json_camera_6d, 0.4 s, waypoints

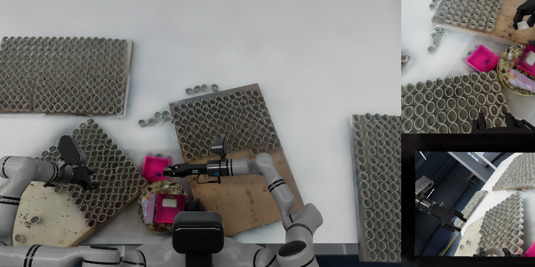R -110 129 1190, -98 7 18, 16 -26 95, 35. L -362 152 1159, 29 21 93, 52 79 -34, 40. Camera 1341, -1 -38 -93
{"right": {"position": [-0.110, 0.129, 1.190], "rotation": [-0.117, -0.963, -0.243, 0.160, -0.260, 0.952], "gripper": 0.035}, "left": {"position": [-0.362, 0.152, 1.159], "rotation": [0.805, -0.580, -0.125, 0.516, 0.788, -0.337], "gripper": 0.040}}

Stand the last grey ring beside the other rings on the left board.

{"right": {"position": [-0.112, 0.090, 1.182], "rotation": [0.169, -0.975, 0.144, 0.068, 0.157, 0.985], "gripper": 0.028}, "left": {"position": [-0.269, 0.099, 1.137], "rotation": [0.712, -0.632, -0.306, 0.537, 0.771, -0.344], "gripper": 0.041}}
